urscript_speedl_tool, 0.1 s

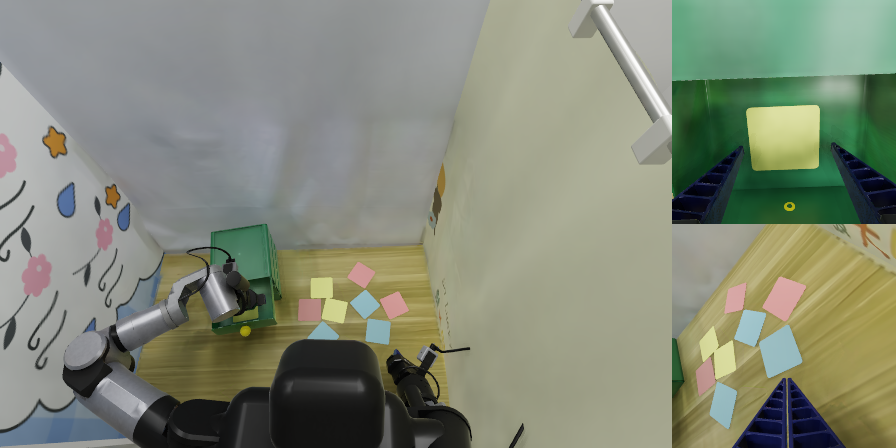R 161 1165 192, -7 67 74, 76 52 -40, 4. L -300 1087 311, -3 98 21, 98 -1 18, 89. Camera 1266, -2 88 48, 100 2 0

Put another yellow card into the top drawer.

speedl(in_tool([0.000, 0.000, 0.000, 0.00, 0.00, 0.00]), a=5) # right
rq_move(247) # right
speedl(in_tool([0.035, 0.035, -0.167, 0.01, -0.03, -0.01]), a=5) # left
rq_move(36) # left
